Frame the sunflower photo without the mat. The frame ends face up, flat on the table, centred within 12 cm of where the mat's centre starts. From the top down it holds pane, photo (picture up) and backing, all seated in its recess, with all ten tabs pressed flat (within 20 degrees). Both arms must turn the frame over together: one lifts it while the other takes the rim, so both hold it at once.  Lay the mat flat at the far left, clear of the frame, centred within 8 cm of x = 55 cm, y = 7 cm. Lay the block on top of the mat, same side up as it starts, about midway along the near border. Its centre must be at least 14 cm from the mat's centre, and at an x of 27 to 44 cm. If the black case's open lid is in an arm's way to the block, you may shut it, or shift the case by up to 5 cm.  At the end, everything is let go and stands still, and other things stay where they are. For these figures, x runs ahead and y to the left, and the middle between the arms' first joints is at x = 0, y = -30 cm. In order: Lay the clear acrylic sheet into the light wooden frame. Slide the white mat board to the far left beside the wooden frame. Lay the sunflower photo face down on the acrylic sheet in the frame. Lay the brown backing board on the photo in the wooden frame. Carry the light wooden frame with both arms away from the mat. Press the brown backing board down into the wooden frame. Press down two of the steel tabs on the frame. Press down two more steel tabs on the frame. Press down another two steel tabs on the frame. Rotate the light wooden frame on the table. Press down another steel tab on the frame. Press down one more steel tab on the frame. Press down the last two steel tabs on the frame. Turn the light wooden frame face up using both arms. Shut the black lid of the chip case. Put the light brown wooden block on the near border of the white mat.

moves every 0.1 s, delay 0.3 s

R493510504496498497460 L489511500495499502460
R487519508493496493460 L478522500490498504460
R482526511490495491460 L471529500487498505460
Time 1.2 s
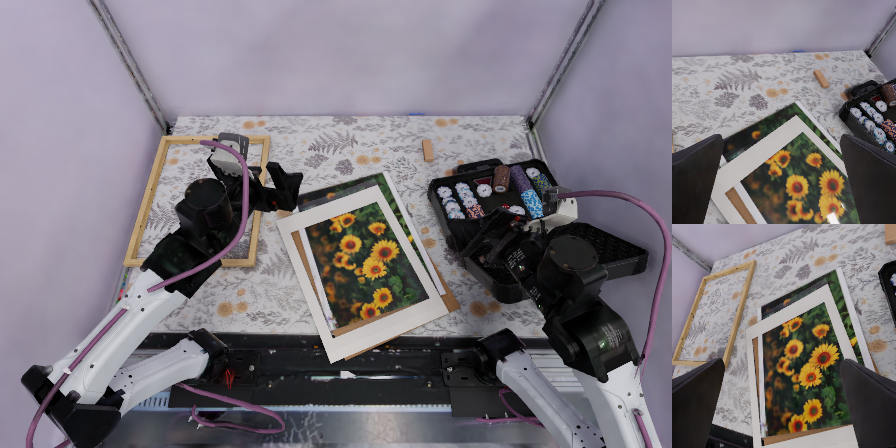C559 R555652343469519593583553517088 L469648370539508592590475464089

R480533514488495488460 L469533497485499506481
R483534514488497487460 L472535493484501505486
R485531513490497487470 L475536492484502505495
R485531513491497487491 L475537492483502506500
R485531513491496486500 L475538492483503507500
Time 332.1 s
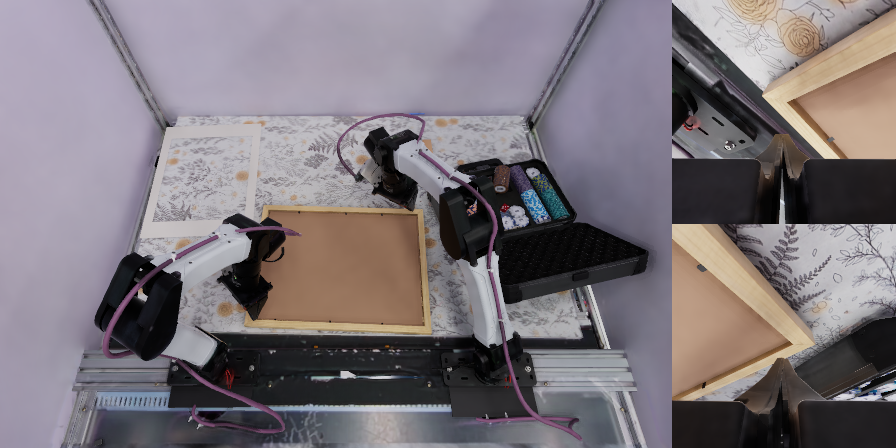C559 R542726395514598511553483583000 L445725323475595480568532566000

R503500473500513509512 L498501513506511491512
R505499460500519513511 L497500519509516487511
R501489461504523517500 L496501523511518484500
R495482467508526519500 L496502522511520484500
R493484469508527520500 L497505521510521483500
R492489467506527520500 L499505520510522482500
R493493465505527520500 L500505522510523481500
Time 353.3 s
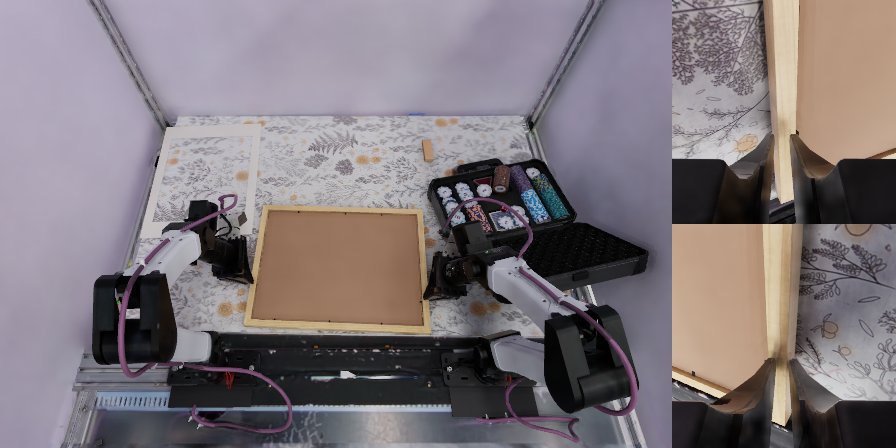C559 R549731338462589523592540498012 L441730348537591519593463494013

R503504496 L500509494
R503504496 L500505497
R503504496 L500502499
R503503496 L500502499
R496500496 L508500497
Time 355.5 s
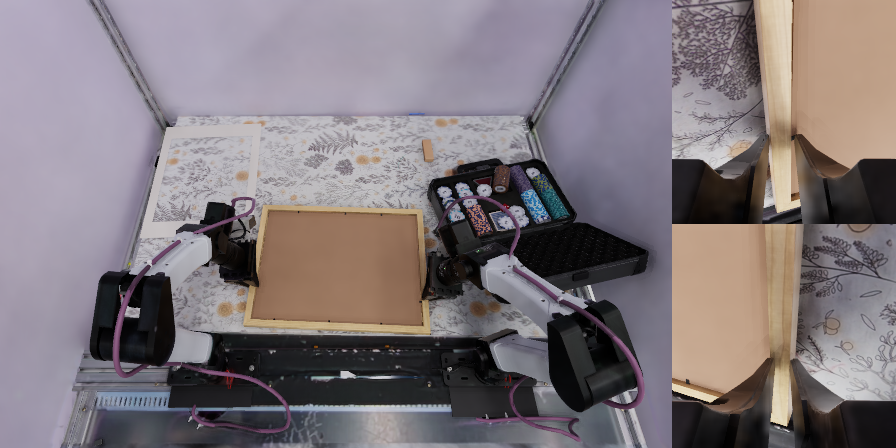C559 R548731338471593523595530497014 L443733347523596513597478493021

R494499498499498508500 L504508497492499513508
R496499497499498507500 L503508498494498511500
R496499497500498505500 L503507498496498507500
R496499497500498504500 L503507498497498504500
R500498497500498503500 L501501497499498501509
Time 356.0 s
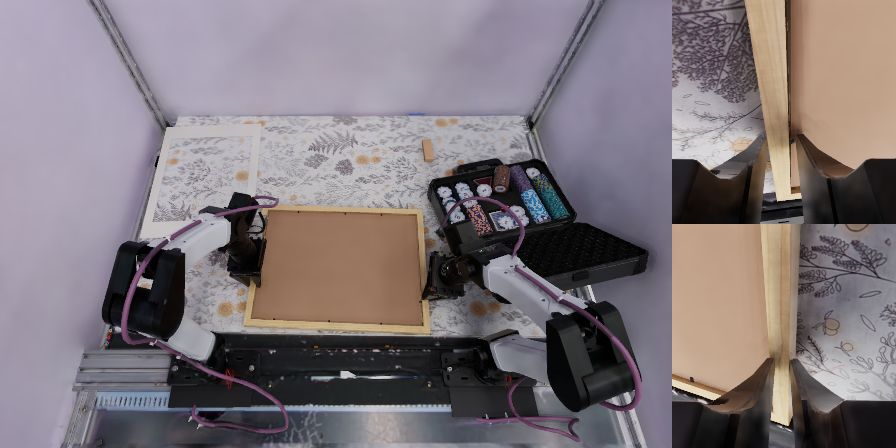C559 R549731338467592522594535495014 L443733348508600504599492492022

R504497497500498502500 L500495497
R505496497499498502500 L500493497500498499500
R504493496 L499491497501498499514
R503490497 L499488497
R502486498 L498485497504498493500
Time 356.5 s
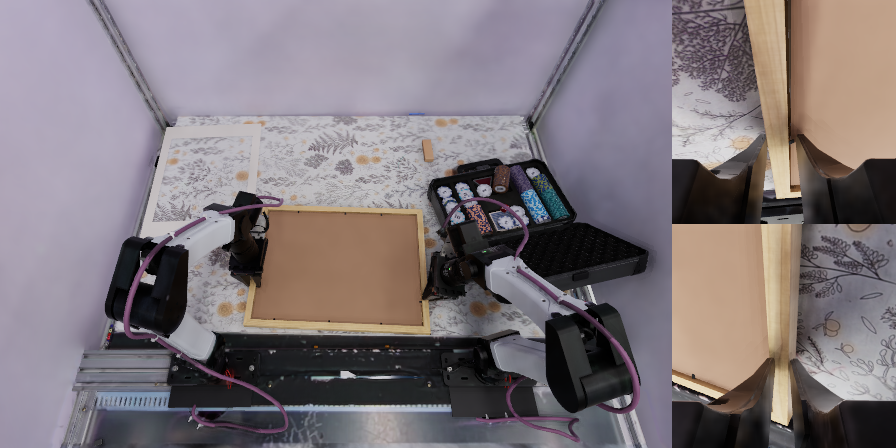C559 R549731338464591522592538496013 L443733348507600503599494492022

R501483500 L498482498507498487491
R500483504 L497481497508497481487
R499484507503499501500 L499482499509498476489
R499486508503499501500 L504486501507500481500
R499488508503499501500 L507490501505502487500
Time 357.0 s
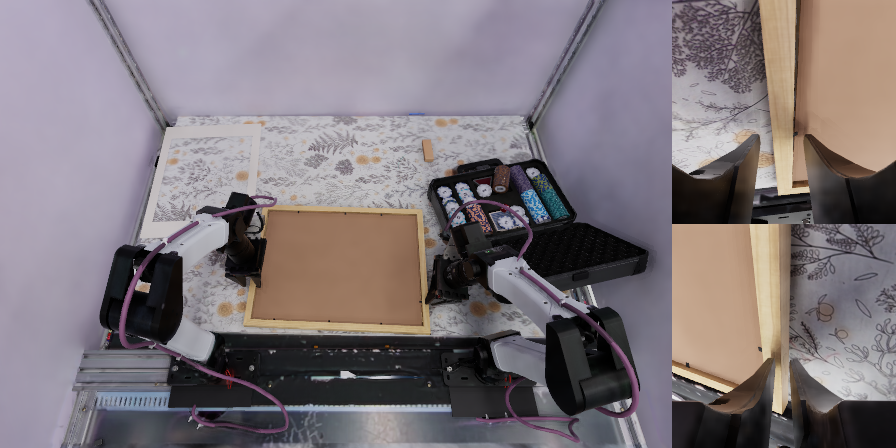C559 R550731335464591518593538496013 L441731346513599508599487495026

R499488508504499501500 L509491502504503492500
R499488509504500501500 L509492502503503494500
R499489508504500500500 L507492501502502496500
R499493505 L506492501502501496500
R500497501 L505492501502501497500
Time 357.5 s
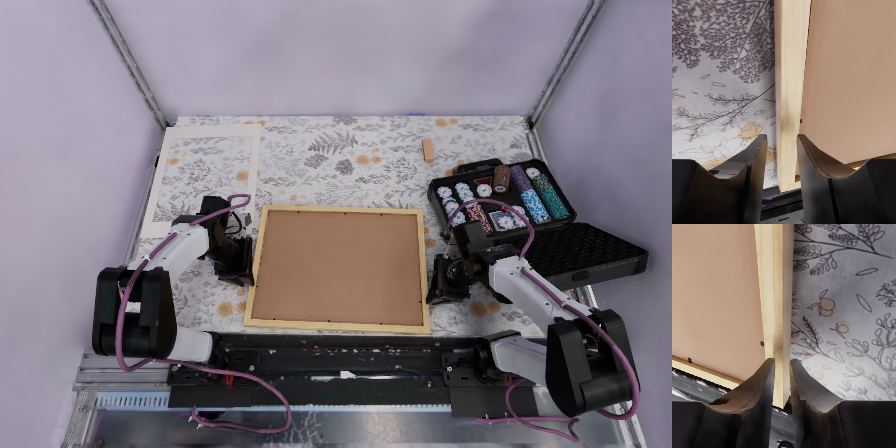C559 R550728336463591520592538497013 L441730347527596512596474496023

L503493501
L502496500
hold
hold
hold
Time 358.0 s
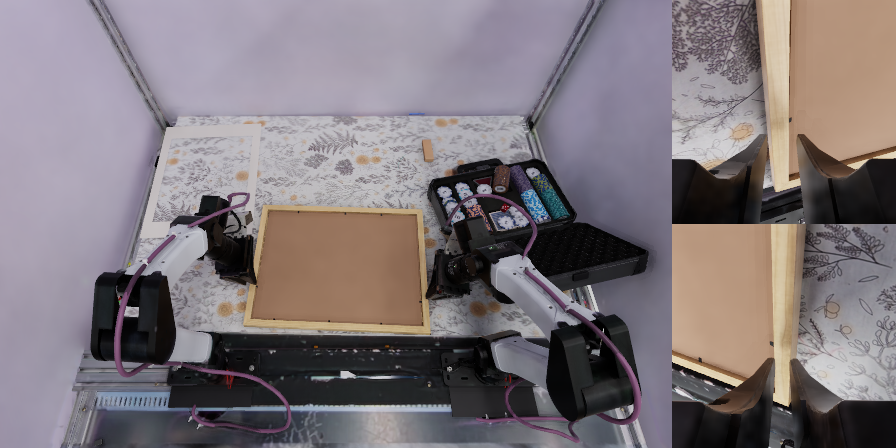C559 R550727337463590521592539498013 L442728347530594515595471494023

hold
hold
hold
L500499502
L500499502
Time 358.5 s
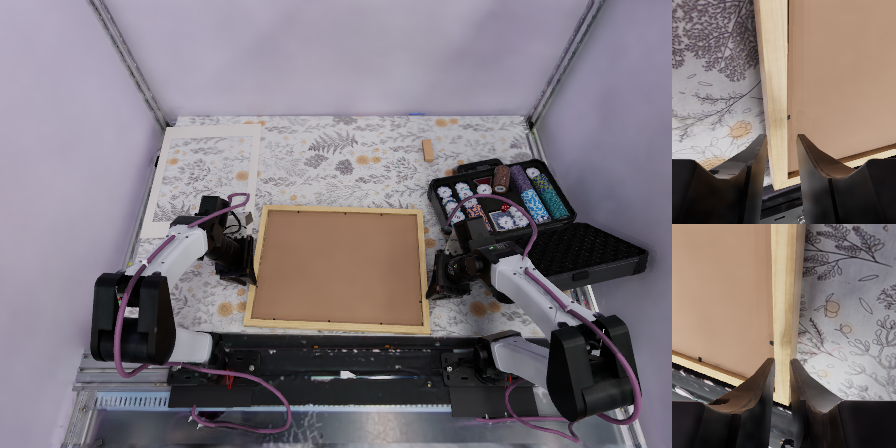C559 R550727337463590521592538498013 L442728346530594514595471494023

L500499502
hold
hold
hold
hold
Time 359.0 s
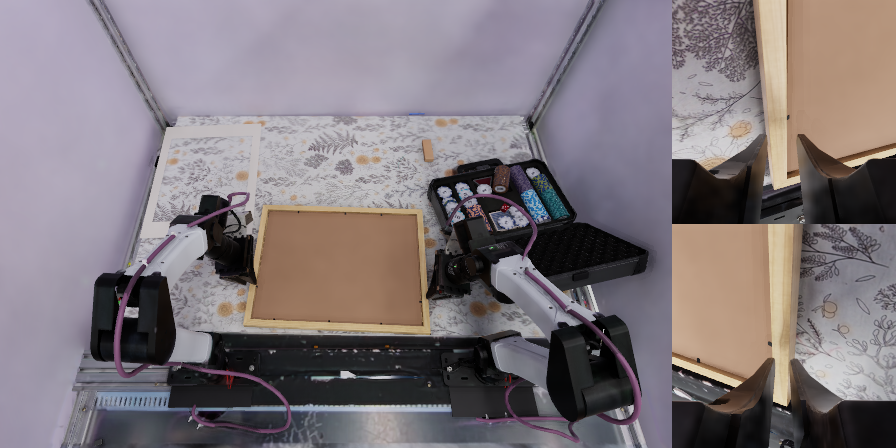C559 R550727337464591521593538497013 L442728347530594514595471494023

L500499515500499499489
L500497530500499498489
L500497536501499498492
R500499515 L499498537501499497500
R501498530 L499499534501499497500
R501496544 L498498538502498496500
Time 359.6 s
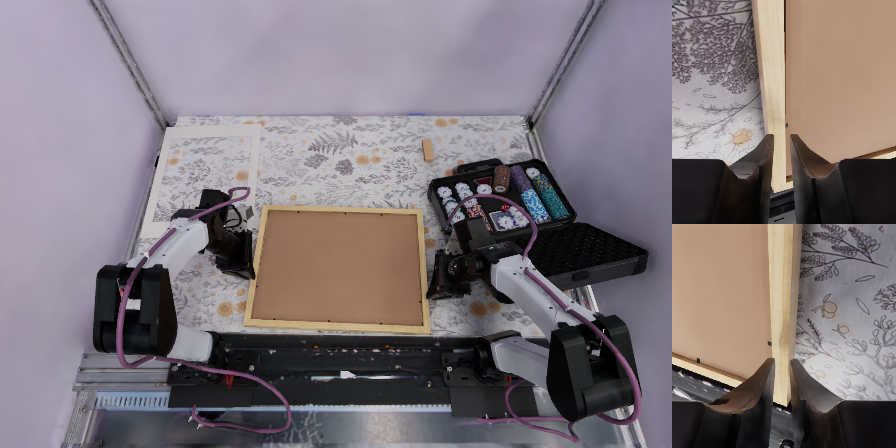C559 R550727337464591521593538497013 L443726354530594514595470494013

R501496539 L498499529501498497500
R500495539503498502500 L498499528501498496500
R500495539502498502500 L498498529501499496500
R500496545 L498497535501499496500
R499496536 L497499527500499496500
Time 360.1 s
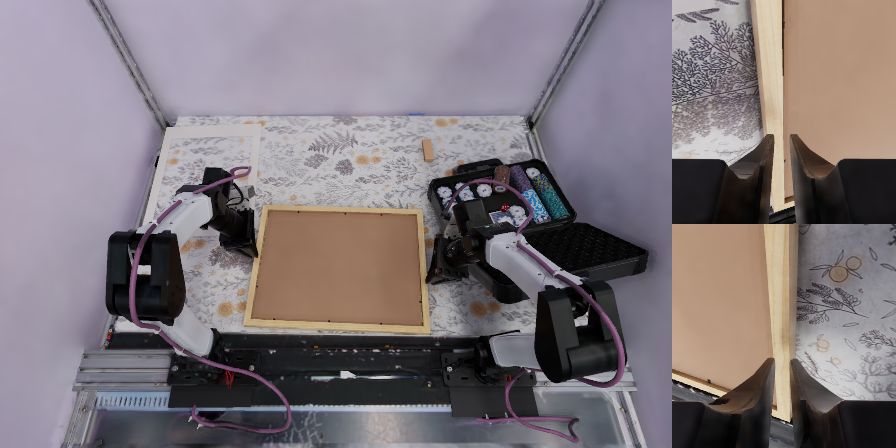C559 R551726349465591522593537495013 L443726365532593515595468495013

R498497531501497502500 L497501521499499496500
R498498526500497502500 L497502516499499496500
R498499526499498502500 L497502517499498496500
R499500523499498502500 L497502516499498497500
R499501515498498502500 L497502512499499497500
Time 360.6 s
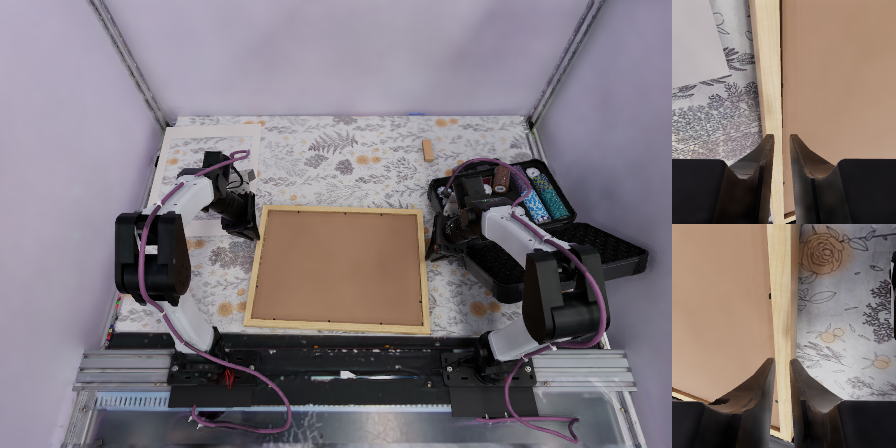C559 R552725363466591523593536494013 L443724377535592517594465495013

R498503510498498502500 L497504510499499498500
R498505507498497502500 L497506508498499498500
R498507505498497502500 L497508508
R498506505498497502500 L497507506
R498507504499498503500 L496508503
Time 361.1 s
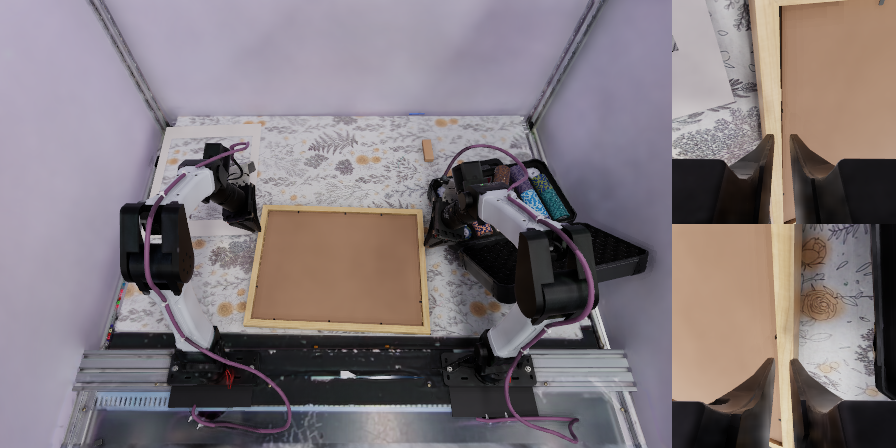C559 R552725371466591524593536494013 L443724382536591518593464495013

R497508503500498503500 L496509501
R497509502500498503500 L496511501
R497509501499497503500 L496510501
R497509498498497502500 L496509501
R497508496498497502500 L496508501
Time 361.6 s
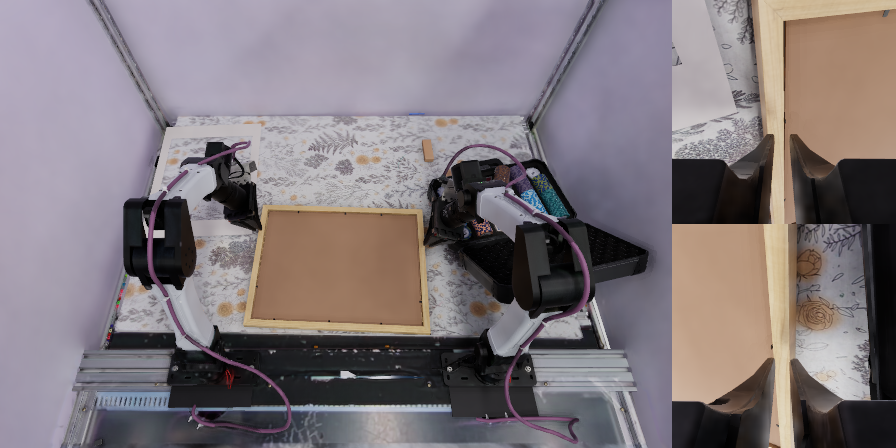C559 R552726373466591524593536494013 L443726384536592517593464495013

R497506497498498502500 L496507501
R497505497499498502500 L496507501
R497505497498498502500 L496507501
R498505496498498502500 L497507500
R498505496498498502500 L498507499
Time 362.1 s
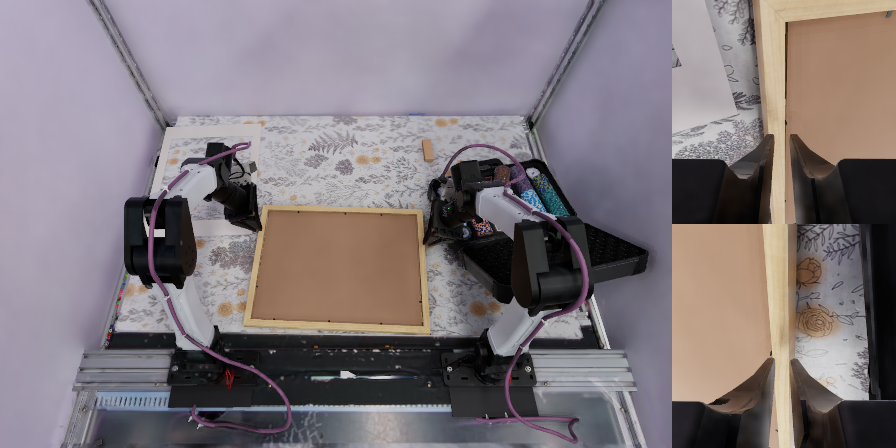C559 R552727373466591524593537494013 L443727384536592517593464495013

R499503497 L500505497
R500501498 L501503498
R501501498
R501501498
hold
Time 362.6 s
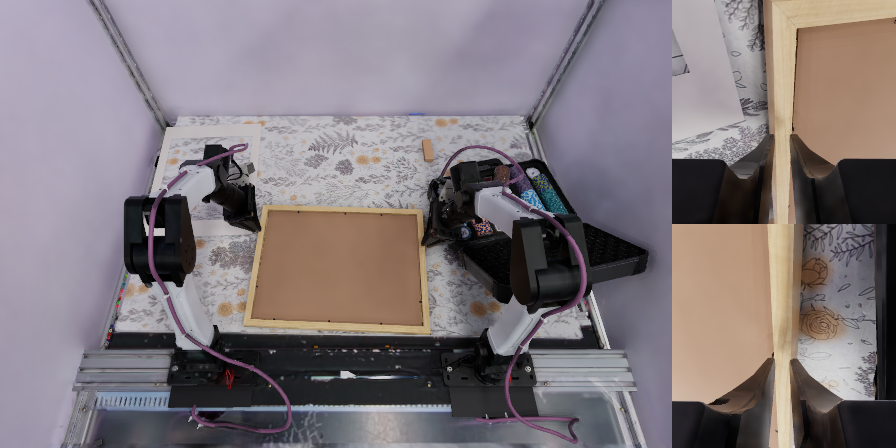C559 R551728373463590522592539496013 L442728384537591517593463496013

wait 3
R500503498 L500502498
R500505496 L500505497500502500500
R499507494500501499500 L500507496
R499505497 L500505498
R499503500 L500505500
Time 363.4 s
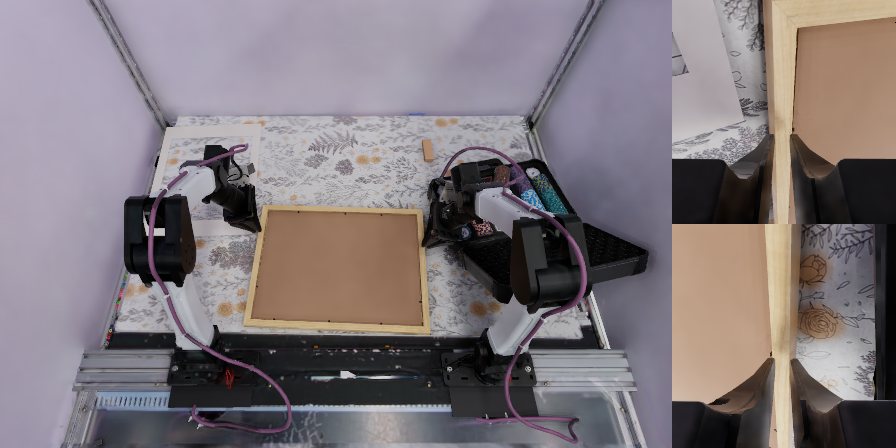C559 R551729371463591521592539495013 L442729384537591517593463496013

R500501504502502500500 L500504501
R500502504 L500505501
R499502503 L500505501
R499503502 L500505502
R499504502 L500505502
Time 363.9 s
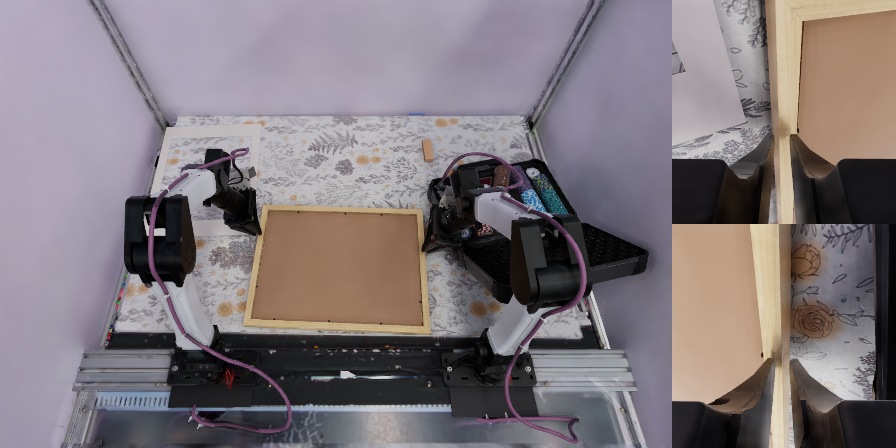C559 R552731370463591521592539495013 L442731383538591516593463495013

R499504502 L500504501
R499504501 L500502501
R500504501 L500502501
R500504501 L500502500
R500504501 L500502500
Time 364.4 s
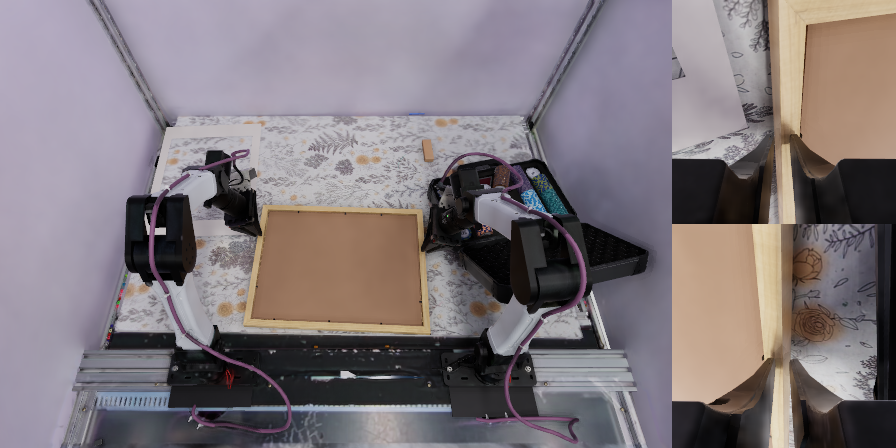C559 R551731370462590521592539496013 L443732383538591516593462495013

R500504501 L500502500
R501504501 L500502500
R501504501 L499502500
R501504501 L499502500
R501504501 L499502501
R501504501 L499502501
R493501501 L508500499
R484498501 L518498497
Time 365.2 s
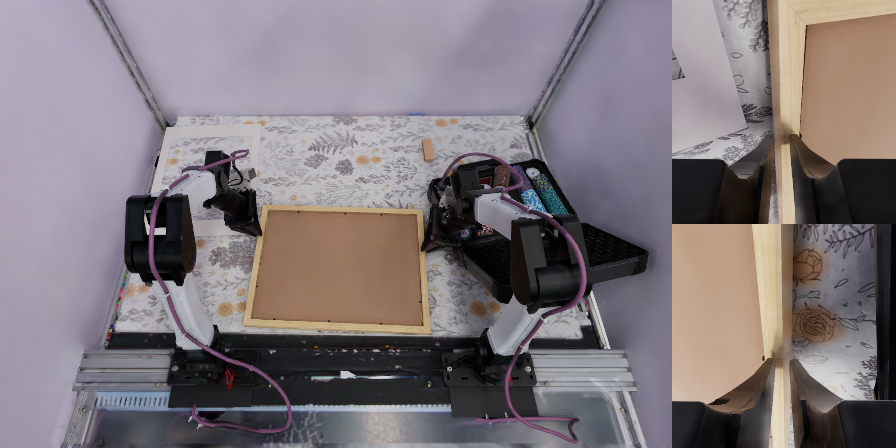C559 R551731370462590521592540495013 L443732383539591516592462495013

R477495502 L526496495
R473492502 L533495493
R473494502 L530496493
R474495501 L529498493499501497500
R474497501501499505505 L529499492498501494505
R474498501501499506505 L529501492498501493505
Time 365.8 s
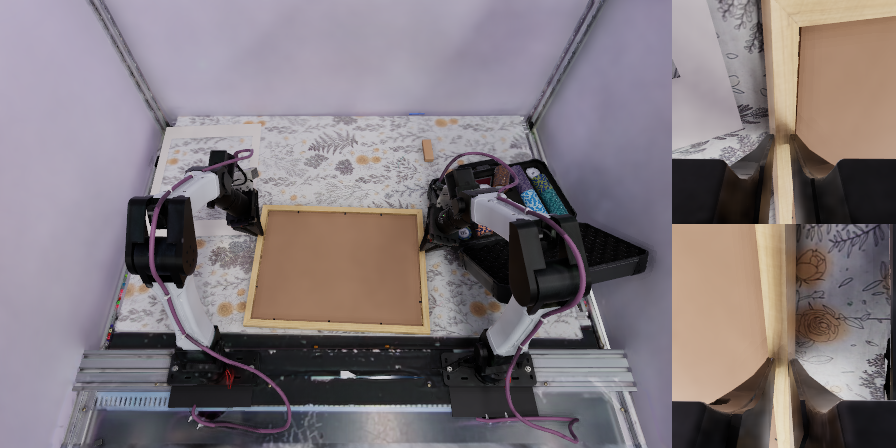C559 R550731371469592522594534493013 L443732383533593519594468495012

R475500500501498507505 L528503492497501493506
R478503500501498507500 L527505492497502493500
R480505499500498506500 L524507492496502494500
R481507499499498505500 L522509491495503495500
R483509500496497500500 L520511492492504501500
